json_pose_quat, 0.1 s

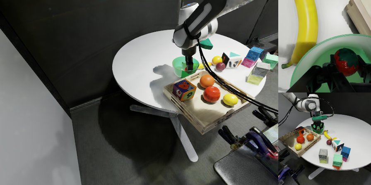R 647 17 39, -9 -15 -98, -85 52 0, 39. Camera 145 538 554, 66 -25 -71, -42 -90 -8
{"arm": {"position": [0.647, 0.017, 0.039], "rotation": [0.075, 0.486, -0.870, 0.045], "gripper": 0.039}}

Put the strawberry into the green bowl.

{"arm": {"rotation": [0.076, 0.489, -0.868, 0.045], "gripper": 0.053}}
